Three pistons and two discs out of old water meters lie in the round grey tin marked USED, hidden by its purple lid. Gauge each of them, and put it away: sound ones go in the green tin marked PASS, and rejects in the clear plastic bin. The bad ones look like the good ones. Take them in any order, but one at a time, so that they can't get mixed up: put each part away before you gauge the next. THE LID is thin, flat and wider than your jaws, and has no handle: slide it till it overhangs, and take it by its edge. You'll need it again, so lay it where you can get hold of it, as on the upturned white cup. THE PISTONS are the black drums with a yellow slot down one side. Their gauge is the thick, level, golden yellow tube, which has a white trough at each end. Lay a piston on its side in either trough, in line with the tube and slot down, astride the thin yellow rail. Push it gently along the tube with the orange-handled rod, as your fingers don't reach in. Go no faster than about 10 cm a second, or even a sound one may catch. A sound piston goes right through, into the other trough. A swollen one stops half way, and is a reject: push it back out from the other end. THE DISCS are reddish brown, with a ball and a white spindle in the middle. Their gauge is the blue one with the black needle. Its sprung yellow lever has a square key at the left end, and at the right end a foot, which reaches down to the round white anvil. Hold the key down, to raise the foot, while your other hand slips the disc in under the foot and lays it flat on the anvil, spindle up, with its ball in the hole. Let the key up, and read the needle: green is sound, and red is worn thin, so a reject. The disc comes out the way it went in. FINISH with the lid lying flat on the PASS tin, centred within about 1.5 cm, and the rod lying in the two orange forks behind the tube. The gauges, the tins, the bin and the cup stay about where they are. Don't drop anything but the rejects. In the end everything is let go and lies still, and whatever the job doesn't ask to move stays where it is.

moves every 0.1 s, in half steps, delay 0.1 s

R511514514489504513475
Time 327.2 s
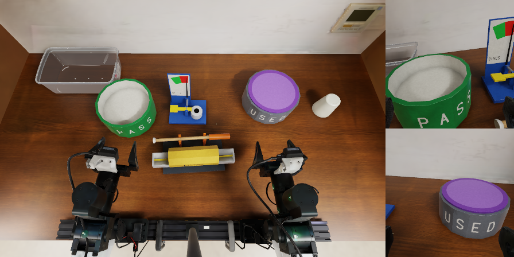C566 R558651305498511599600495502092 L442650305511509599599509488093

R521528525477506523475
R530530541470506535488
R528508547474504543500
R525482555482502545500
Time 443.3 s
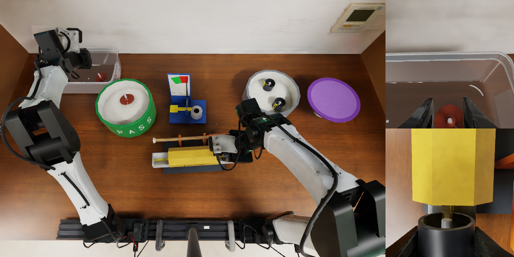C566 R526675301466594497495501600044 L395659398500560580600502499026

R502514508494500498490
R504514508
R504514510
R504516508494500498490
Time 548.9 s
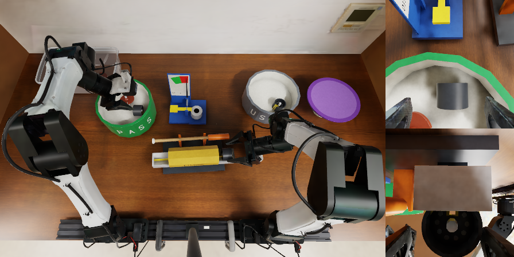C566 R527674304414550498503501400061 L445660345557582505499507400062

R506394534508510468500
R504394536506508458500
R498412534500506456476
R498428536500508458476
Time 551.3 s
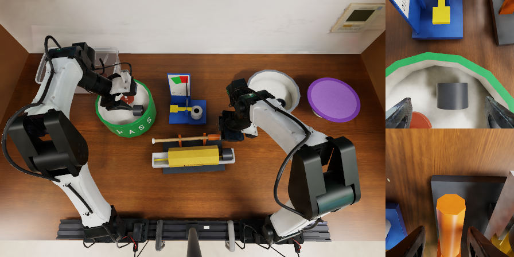C566 R523679321471596499506501400038 L445660345557582505499507400062

R500520494496502492500
R502512498500502494500
R502504500
R504504500
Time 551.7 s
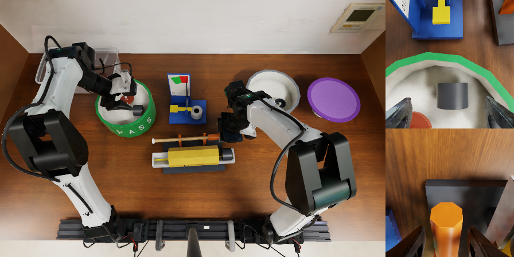C566 R523682320472596497506498400038 L445660345557582505499507400062

R504504500
R504504500
R502504500
R502504498
R502504496
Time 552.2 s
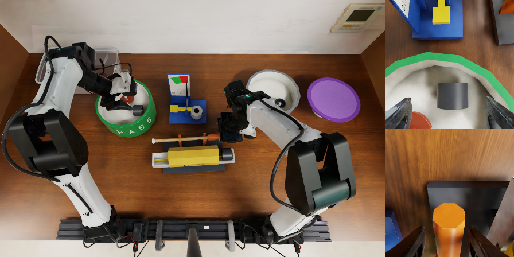C566 R523682320473596498505499400038 L445660345557582505499507400062

R502504496
R502502496
hold
hold
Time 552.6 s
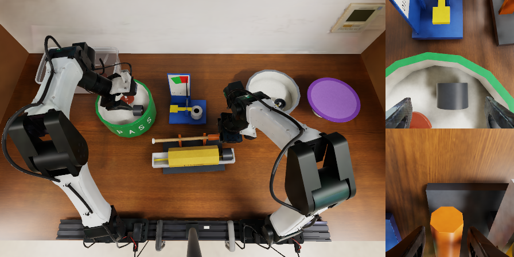C566 R523682320474597498505499400038 L445660345557582505499507400062

hold
hold
R500498500500500500471
R500498500500500500471
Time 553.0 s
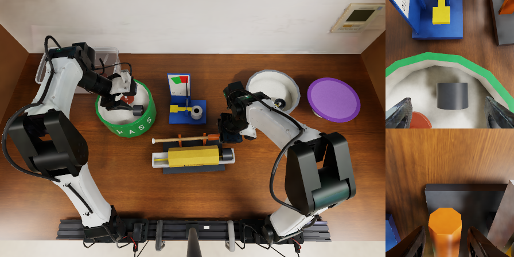C566 R523683320474597497505499400031 L445660345557582505499507400062

R500498500500500500485
R500496500500500500489
R498494500502500502489
R498490500502500502489
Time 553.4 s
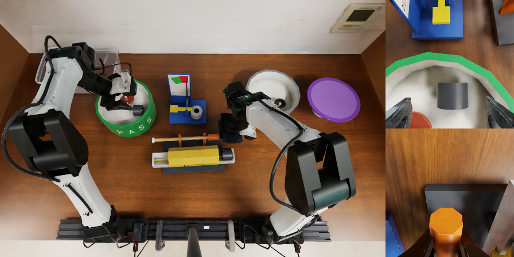C566 R523683320474597497505499400020 L445660345557582505499507400062

R498474500508500504490
R498460502512500503490
R500444506518496505490
R502438510522492507490
R525452515516492505490
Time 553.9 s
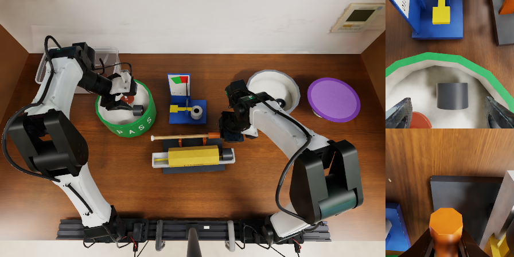C566 R523677320473596503505505400020 L445660345557582505499507400062

R549470522510492502490
R569486527504494500490
R578488532504494500490
R578486536504492502490
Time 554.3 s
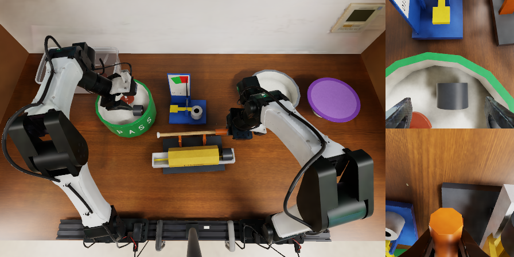C566 R529674322472596507506509401020 L445660345557582505499507400062

R578488536502492502490
R578494532500490502490
R578496530500490502490
R579496528500490504490
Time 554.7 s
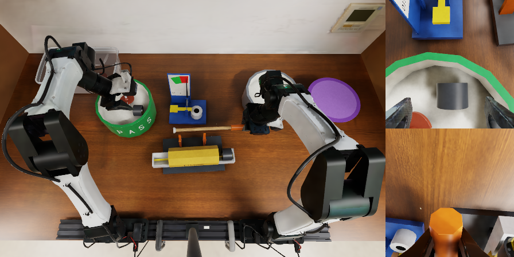C566 R545673326474596506505508400020 L445660345557582505499507400062

R579494526502490504490
R581494522502492504490
R581494520502492504490
R581496518500492504490
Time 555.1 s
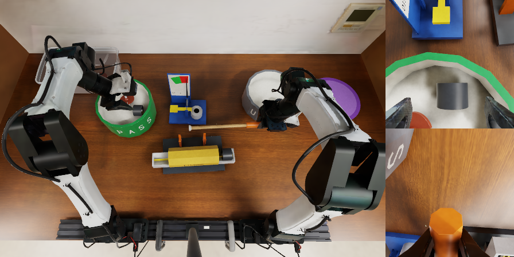C566 R559673328475597505505506400020 L445660345557582505499507400062

R583496516500492502490
R583498512500492502490
R587498510502492502490
R588500504502492502490
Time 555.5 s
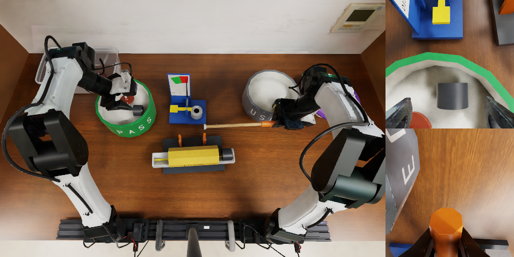C566 R572672329474597503505504400020 L445660345557582505499507400062

R588500500500492500490
R586500492500492500490
R586502488500492500490
R583504474498492500490
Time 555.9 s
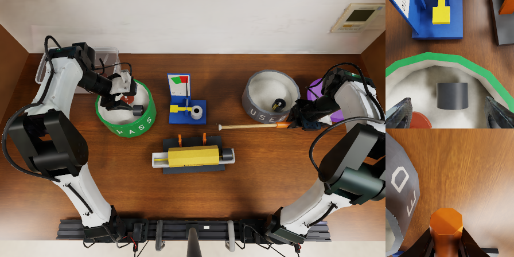C566 R585672327473596502505503400020 L445660345557582505499507400062

R580506464498492500490
R566508449496494500490
R552508446496496500490
R532508450494496502490
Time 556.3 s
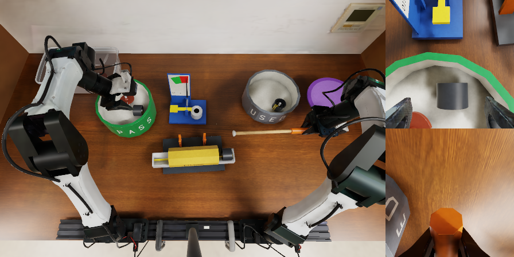C566 R597673321474596501505502400020 L445660345557582505499507400062

R512508449496496502490
R502504456
R500500460
R505494470
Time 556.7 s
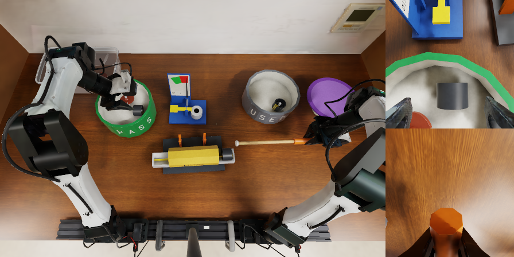C566 R597676312471596495505497400020 L445660345557582505499507400062

R507494478504498496490
R505496482
R505498484
R503498482506500498490
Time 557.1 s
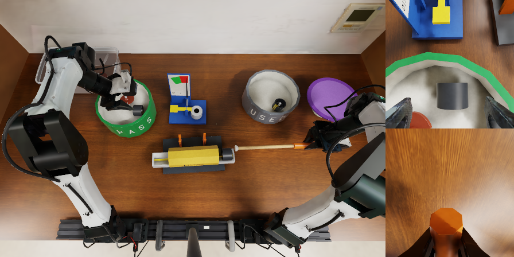C566 R597677309472596495505497400020 L445660345557582505499507400062

R503498484506500498490
R503496486506500498490
R506494492506500498490
R508492496
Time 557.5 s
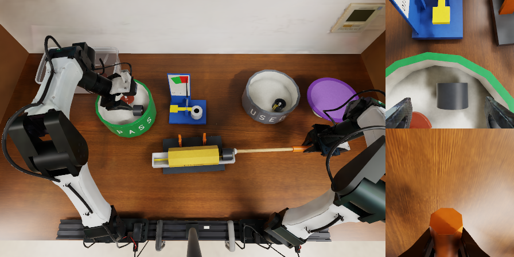C566 R596678306472596496505497400020 L445660345557582505499507400062

R510492498
R508492498
R508492498
R506492500
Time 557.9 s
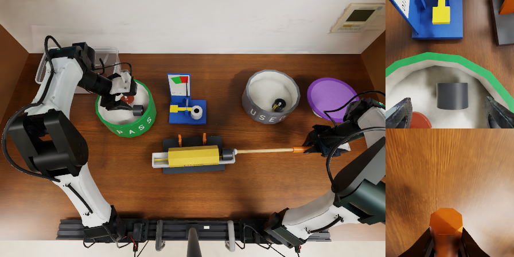C566 R596678306473596497505498400020 L445660345557582505499507400062

R504496500
hold
hold
R482500499
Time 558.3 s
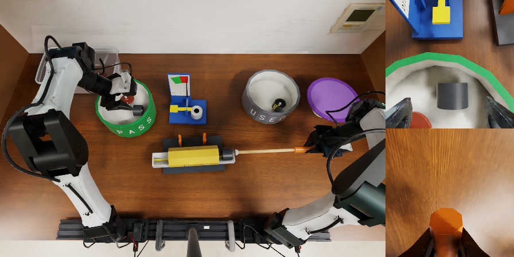C566 R597677306473596498505499400020 L445660345557582505499507400062

R466504494498502500490
R454504494
R450504498
R450504502
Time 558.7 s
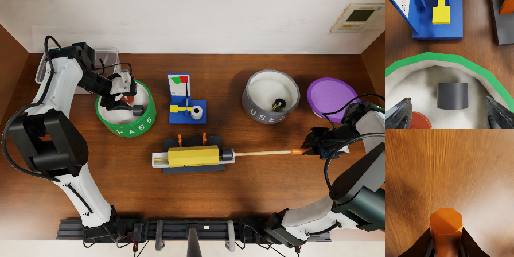C566 R594678304474597498506499400020 L445660345557582505499507400062

R450502500
R462502502498506500490
R466500502498506502490
R468502503498506502490
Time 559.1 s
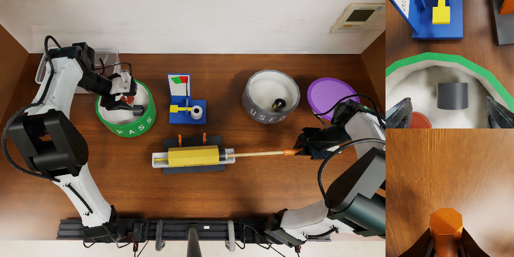C566 R588678304475597498506499400020 L445660345557582505499507400062

R466502504
R468502503
R472500503
R472502503500502502490
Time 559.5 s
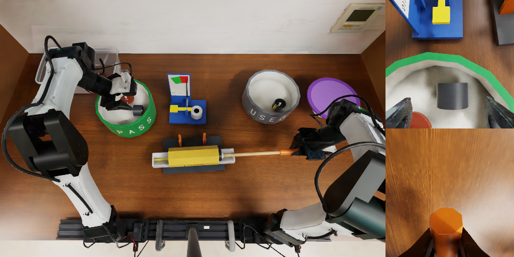C566 R584678304476597497506499400020 L445660345557582505499507400062

R470502505
R468502503500500504490
R474502505
R480502503
